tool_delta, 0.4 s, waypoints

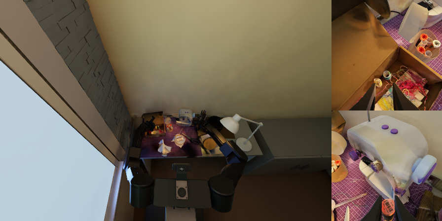R 258 1061 709, -56 42 71, 78 0 62, 15. L -125 1093 700, 49 65 59, 77 1 -64, 21. Camera 1216, -1 78 63, 100 2 0

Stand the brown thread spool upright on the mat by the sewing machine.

R489502500499497500497 L500500500500500500501
